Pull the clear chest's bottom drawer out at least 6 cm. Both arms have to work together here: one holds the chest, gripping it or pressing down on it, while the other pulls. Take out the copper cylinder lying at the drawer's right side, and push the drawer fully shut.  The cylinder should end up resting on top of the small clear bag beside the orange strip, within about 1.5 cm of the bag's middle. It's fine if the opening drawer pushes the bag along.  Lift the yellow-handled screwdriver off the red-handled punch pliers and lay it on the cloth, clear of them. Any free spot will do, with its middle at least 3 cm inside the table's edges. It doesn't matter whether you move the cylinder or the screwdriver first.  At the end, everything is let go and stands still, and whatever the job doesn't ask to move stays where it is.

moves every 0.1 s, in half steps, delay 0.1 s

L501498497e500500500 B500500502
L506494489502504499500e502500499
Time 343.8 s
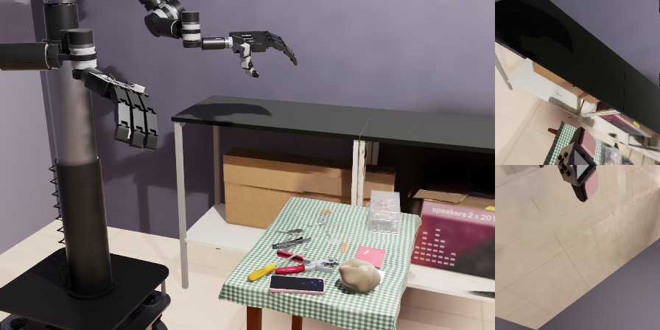C520 R424600575575564486477505403117e315554621 L515597802564562454447493416122e405554844 E500556

L513488478503510497500e504500499
L518480465504516494500e504498500
L521474455506520493500e507498497
L523468445506522493500e509496496
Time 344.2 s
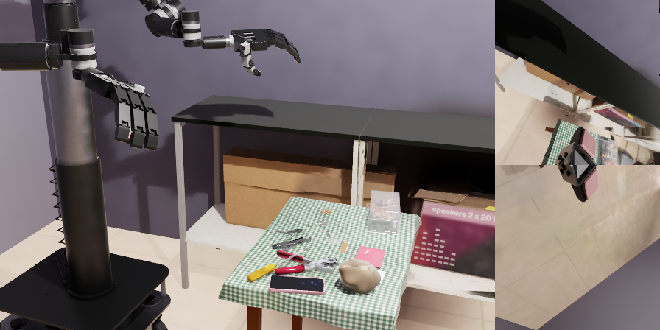C520 R424600575575564486478505403117e315554621 L518594796561561450439497421122e406553844 E500556

L525462434508526493500e513496495
L523458424511530489500e515496494
L520454416512532487500e515496494
L515452410514536486500e515494494
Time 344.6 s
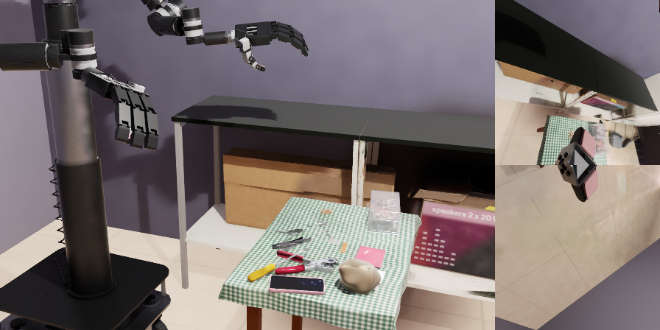C520 R424600575575564486478505403117e315554621 L523585780554561442423507437122e409552843 E500556

L511452403516538487500e517494493
L503450400518540486500e518494491
L494450395519542484500e519492493
L486454396521544483500e520492492
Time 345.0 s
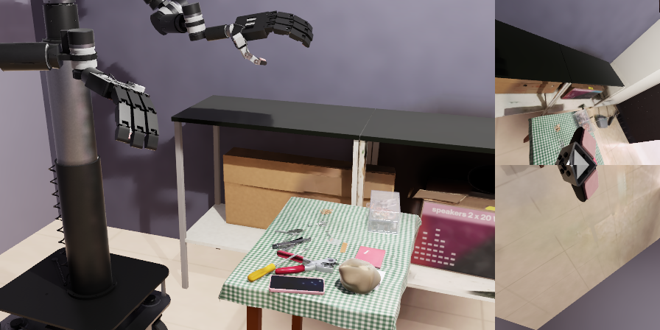C520 R424600575575564486478505403117e315554621 L524576760543564436410521461122e412551841 E500556

L477458395523544482500e520492492
L468462399524544480500e522490489
L459468402528546478500e522490491
L454478411530546479500e522490491
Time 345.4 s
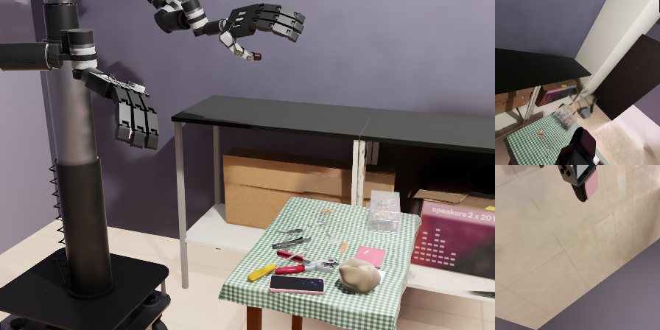C520 R424600575575564486478505403117e315554621 L517566733528572436409540505122e417549839 E500556

L446486418530544479500e522488489
L443494428532544477500e522488491
L438502437531544481500e522488491
L439510449533542480500e522488489
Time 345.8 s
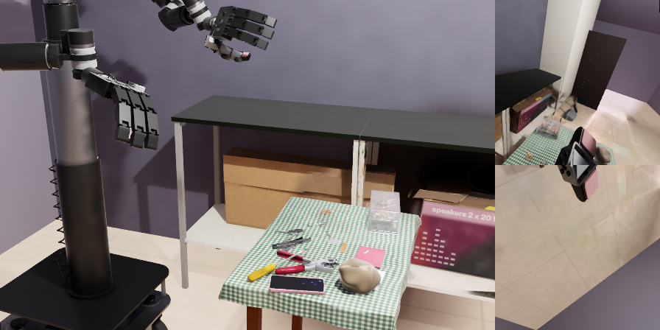C520 R424600575575564486478505403117e315554621 L504564715519583447426547547122e422547837 E500556

L439516460534542478500e522486489
L442522474535540480500e522486491
L447528485535540480500e522486491
L451532496535538480500e520486492
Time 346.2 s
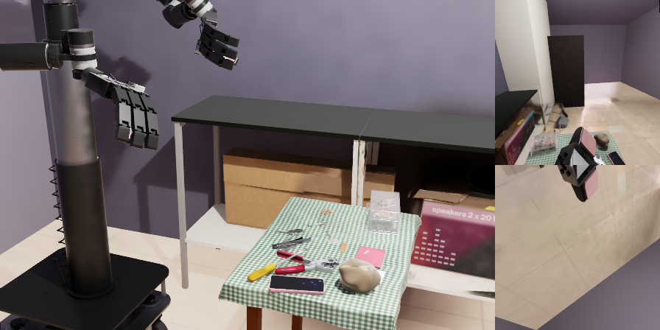C520 R424600575575564486478505403117e315554621 L490569708519592465454539580122e427544835 E500556

L456534509534534482500e519488493
L462534517534532482500e517488493
L469534525534530482500e518488491
L476532531533530485500e516488491
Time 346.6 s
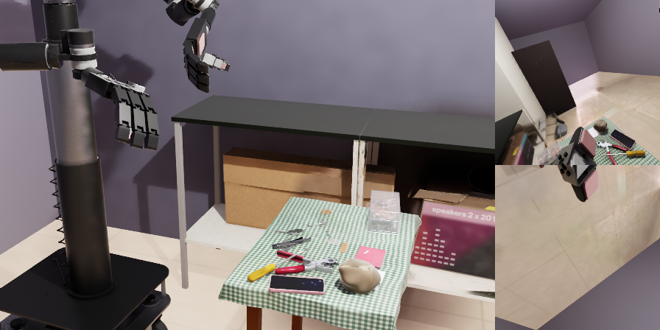C520 R424600575575564486478505403117e315554621 L481576710524595483480522595122e430541834 E500556

L482530535532526487500e516488491
L487526538528522489500e515488494
L490522540525522488500e514490497
L495518541524520490500e511490496
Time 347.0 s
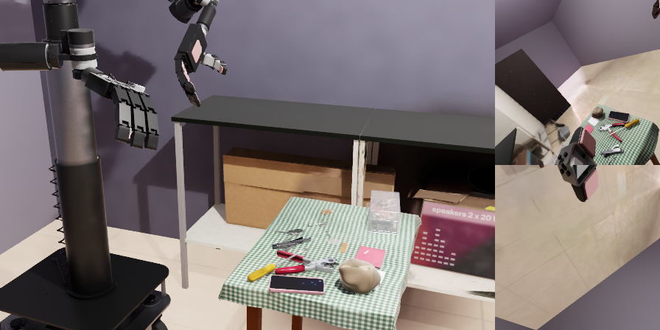C520 R424600575575564486478505403117e315554621 L476583718533595500502499600122e434539832 E500556

L498516538522516491500e510490494
L500512532520514492500e509492496
L499510530517512493500e507492497
L501506523511508496500e504496500
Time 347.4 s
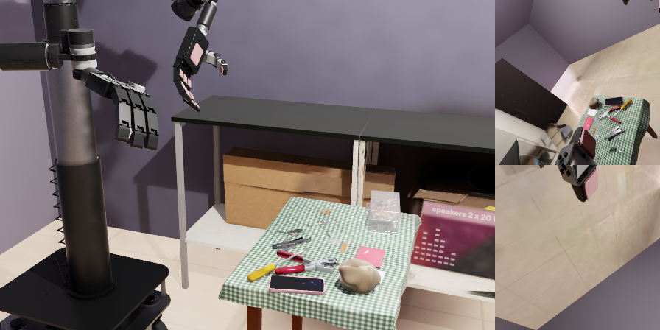C520 R424600575575564486478505403117e315554621 L475587726540591512515480597122e436537831 E500556

L500504517509506496500e504496499
L502502510506502498500e502498499
Le500500500
hold
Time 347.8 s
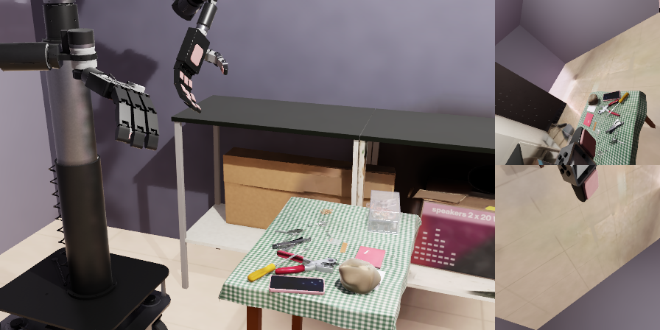C520 R424600575575564486478505403117e315554621 L476588730543589517519473594122e437536831 E500556

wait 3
R493508503e497502503
R467530509496502506500e486506512
R433556516490506513500e474510526
R405574527486506514500e461512537
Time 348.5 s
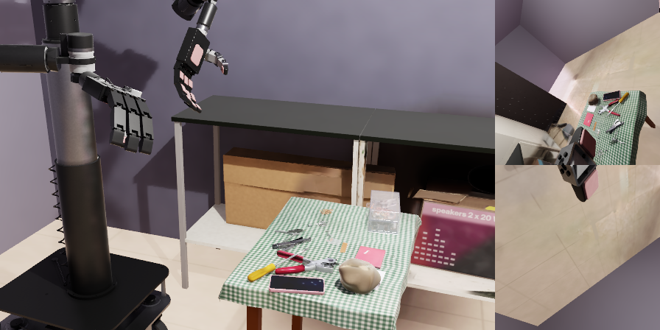C520 R419605576573566483476502403117e312555624 L476588730543589517519473594122e437536831 E500556

R385580540483504516500e446514548
R368574553476502516500e437512558
R361562568473496513500e428508563
R364546585472488511500e421504566
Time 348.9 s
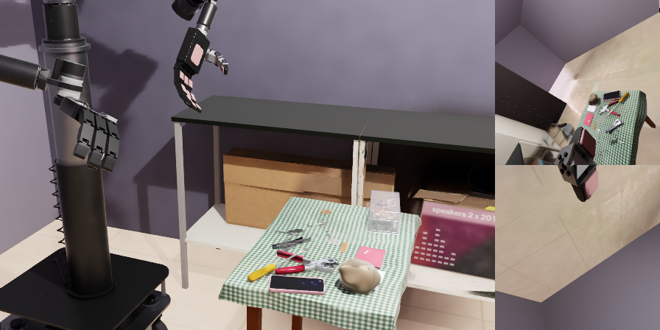C520 R396619583566570472473486405117e303557633 L476588731543589517519473594122e437536831 E500556

R372526600473480507500e417496567
R384510619475472501500e415490568
R396496634480466497500e420482569
R412484647484460493500e423478565
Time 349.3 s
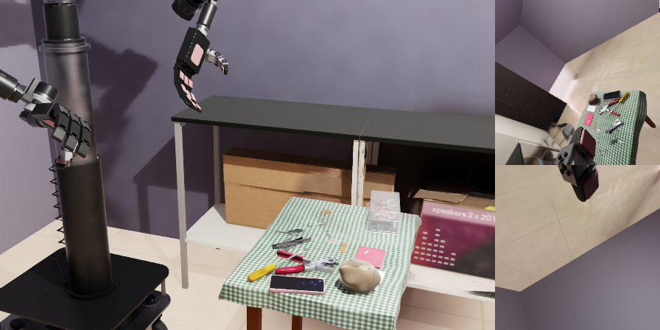C520 R366624609570564468491464407117e283556649 L476588731543589517518473595122e437536831 E500556

R421476654490458491500e432474562
R431470652496460489500e439472557
R440468642500462489500e450472548
R452470623503468490500e459474538
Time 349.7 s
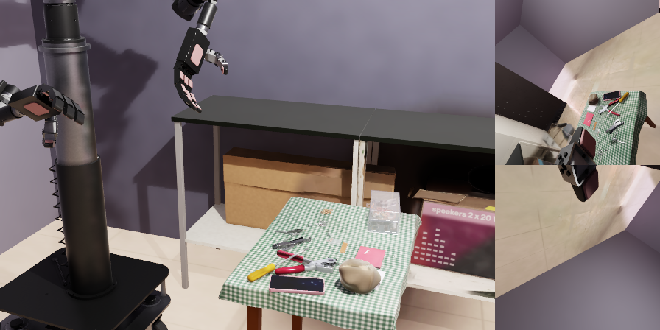C520 R350617642583555489516457411117e268550661 L476588731543589517519473594122e437536831 E500556

R463478590504476494500e472480526
R480486551503486497500e482488514
R491496514e496496506
hold
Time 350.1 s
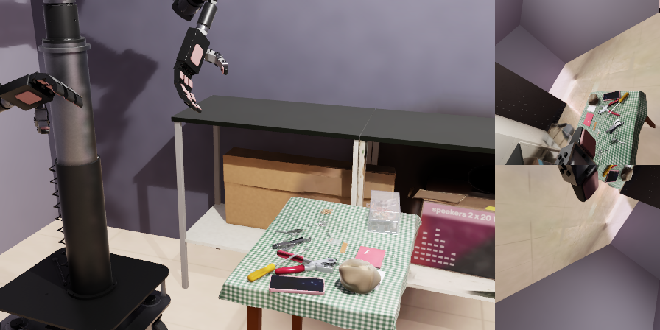C520 R343613658586551502527458413117e262547667 L476588730543589517519473594122e437536831 E500556

hold
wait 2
R500512500 L501512502500502500495
R500524500 L501522502500502500495
R503526503 L499526503
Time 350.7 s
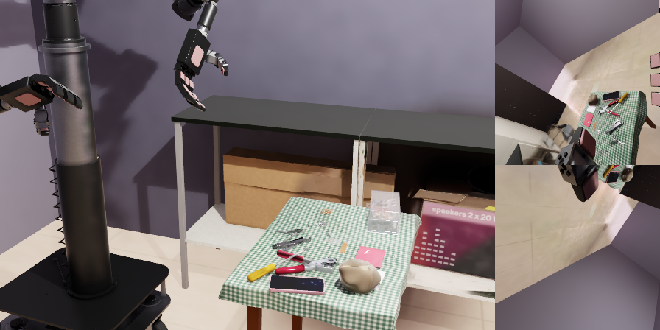C520 R343615658586551503527458413117e265547669 L476590730544588516519473594117e437536831 E500556

R503524503e563496555 L499526503
R506522504e528516526 L500526504502500499500
R503526503 L500526504
R500522500 L500520500
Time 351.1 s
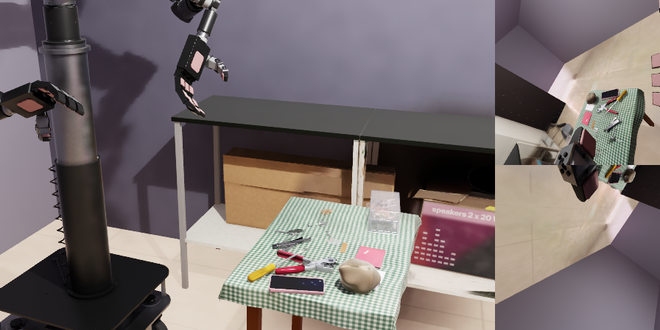C520 R343620659586551502527458413117e274548677 L476595731544588517519472594117e436538831 E500556

R500520500 L501520502502500499500
R500526500 L501524502
R500530500 L501528502
R500530500 L501528502502502499500
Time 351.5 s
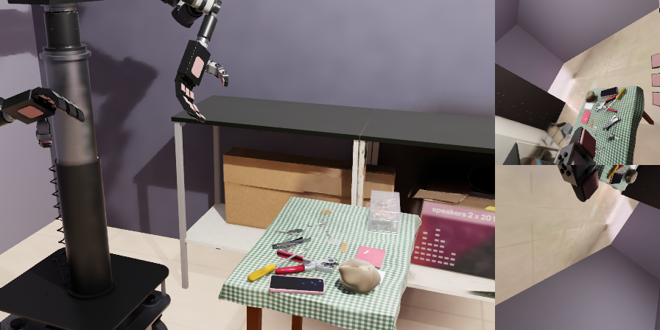C520 R343626658586551502527458413117e274554677 L476600732544588518519471594117e436544831 E500556

R500530500 L501530502
R500530500 L501528502
R500520500 L499520503
R500520500 L499520503
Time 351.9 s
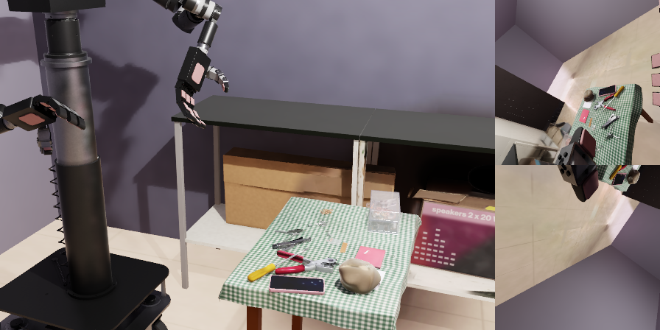C520 R343631658586551503527458413117e274560677 L476606732545588518520471593117e437549831 E500556

R500526500 L501524502503502501500
R500530500 L501528502
R500530500 L501528502
R500530500 L501528502
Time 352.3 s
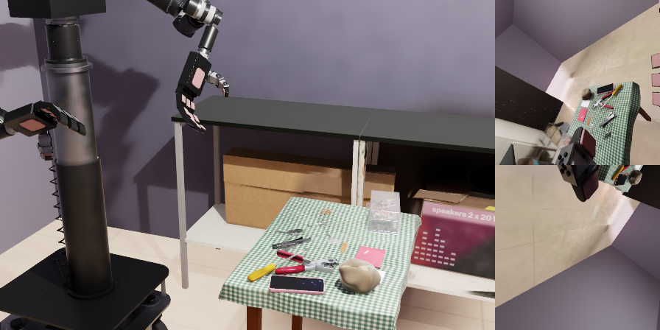C520 R343636658586551502527458413117e274565677 L476610732544588519521470593117e437554831 E500556

R500530500 L501528502
R500520500 L499520503502500499500
R500520500 L499520503
R500526500 L501524502
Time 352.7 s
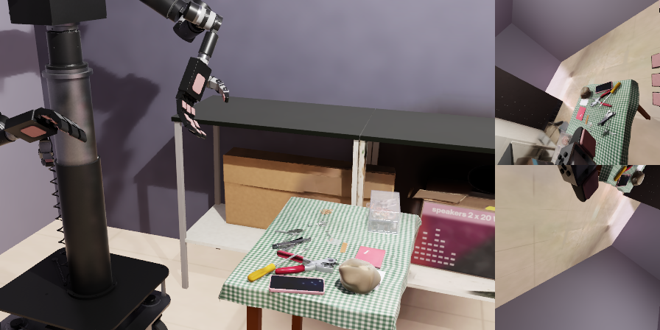C520 R343641658586551503527458413117e274570677 L476615733545587519521469593117e437559831 E500556

R500530500 L501528502502502499500
R500530500 L501528502
R500530500 L501528502
R500530500 L499528503
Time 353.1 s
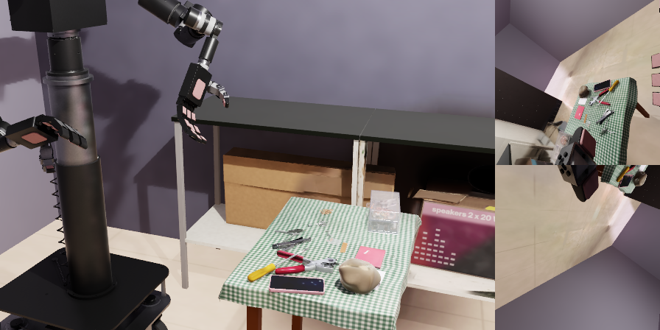C520 R343647658586551502527458413117e274575677 L476621733545587520521468592117e438564831 E500556

R500520500 L501520502
R500520500 L501520502502502499500
R500526500 L499524503
R500530500 L501528502
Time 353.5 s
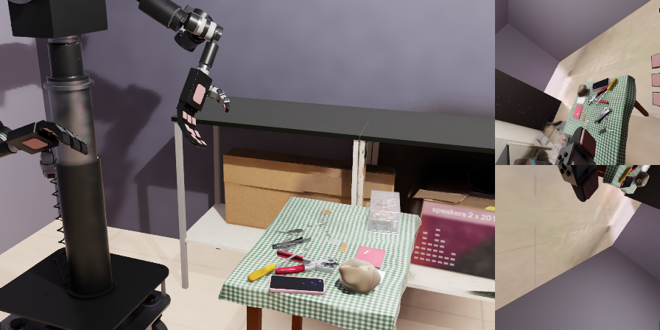C520 R343652658586551503527458413117e274580677 L476625734545587520522467592117e438569831 E500556

R500530500 L501528502
R500530500 L501528502
R500530500 L499530503502500499500
R500520500 L499520503
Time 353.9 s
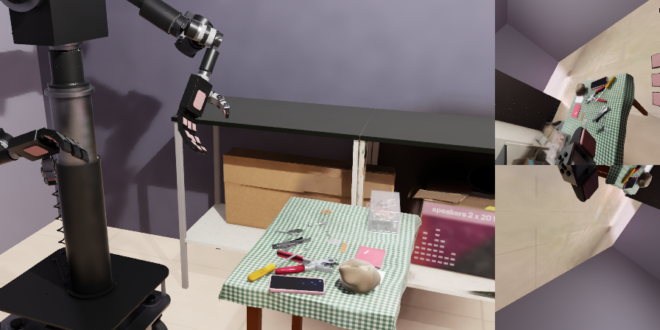C520 R343658658586551502527458413117e274586677 L476631734546587520522467592117e438575831 E500556

R500520500 L501518502
R500526500 L501524502502502499500
R500530500 L501530502
R500530500 L501528502
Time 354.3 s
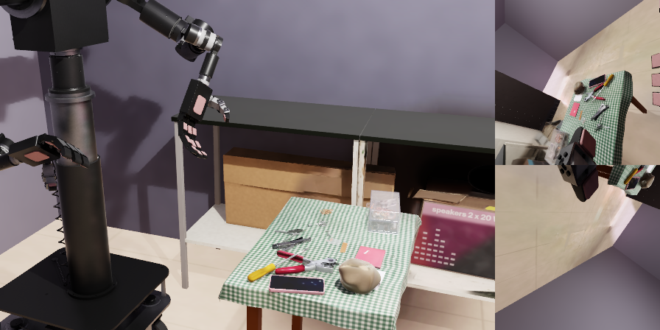C520 R343662658586551502527458413117e274591677 L476635735546586521523466591117e438579831 E500556

R500530500 L501528502
R500530500 L501528502
R500520500 L499518503
R500520500 L499520503502502499500
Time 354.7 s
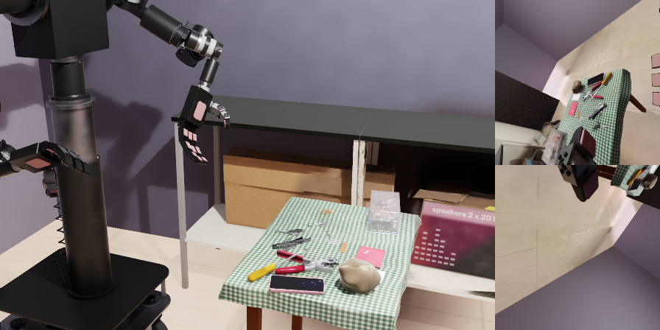C520 R343669658586551503527458413117e274597677 L476641735546586521523466591117e439585831 E500556

R500526500 L501526504
R500530500 L501528502
R500530500 L501528502
R500530500 L501528502502500499500
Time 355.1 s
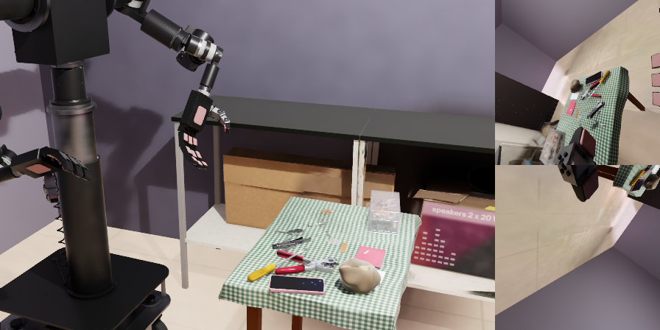C520 R343673658586551503527458413117e274601677 L476645736547586521523465591117e439589831 E500556

R500530500 L501528502
R500520500 L501518502
R500520500 L499520503
R500526500 L499524503502502499500
